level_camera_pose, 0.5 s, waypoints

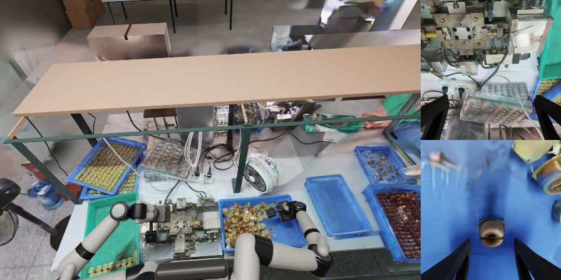R 384 1245 516, 1 100 1, -18 -1 98, 45. L -265 962 408, -2 95 31, -100 -1 -4, 89. Camera 1288, -2 74 67, 100 3 0
R596811379501600501482499598045 L434741352498595531400499496089

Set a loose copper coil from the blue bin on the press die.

R595815378500600501482499598017
